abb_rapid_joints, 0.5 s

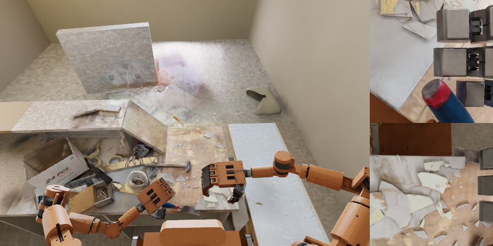R joints 23 46 -28 -106 20 -30 75, 303 -170 176, -18 -25 -95, -78 -55 29, 81, tips -132 -41 141, -184 -134 130, -161 -165 128, -134 -189 115. L joints -146 -49 25 122 -116 51 -101, 310 147 32, -4 17 -98, 100 -1 -4, 13, tips -136 63 125, -132 103 117, -85 106 114, -60 128 102. Camera -61 13 1129, 67 0 -74, -1 -100 -2
T_ROB_R: MoveAbsJ [22.5,46.4,-28.0,-106.3,19.5,-30.0,75.5], vmax, fine, tool0;
T_ROB_R: g_MoveTo 80.9;
T_ROB_R: Set_thumb [-131.5,-41.1,140.5];
T_ROB_R: Set_index [-184.2,-134.2,129.8];
T_ROB_R: Set_middle [-161.5,-164.5,127.9];
T_ROB_R: Set_ring [-134.4,-188.6,115.5];
T_ROB_L: MoveAbsJ [-145.7,-48.5,24.6,122.4,-116.4,50.8,-100.6], vmax, fine, tool0;
T_ROB_L: g_MoveTo 13.2;
T_ROB_L: Set_thumb [-135.9,63.3,125.0];
T_ROB_L: Set_index [-131.7,102.6,117.2];
T_ROB_L: Set_middle [-84.6,105.9,114.0];
T_ROB_L: Set_ring [-60.4,128.2,101.7];

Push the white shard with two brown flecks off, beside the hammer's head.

T_ROB_R: MoveAbsJ [18.9,58.7,-35.9,-93.3,14.3,-40.7,93.8], vmax, fine, tool0;
T_ROB_R: g_MoveTo 80.7;
T_ROB_R: Set_thumb [-131.6,-41.7,140.2];
T_ROB_R: Set_index [-184.9,-134.7,129.5];
T_ROB_R: Set_middle [-161.9,-164.8,127.7];
T_ROB_R: Set_ring [-134.8,-188.9,115.4];
T_ROB_L: g_MoveTo 12.0;
T_ROB_L: Set_thumb [-135.8,63.2,125.1];
T_ROB_L: Set_index [-131.7,102.6,117.5];
T_ROB_L: Set_middle [-84.4,105.8,114.8];
T_ROB_L: Set_ring [-60.4,128.2,101.6];
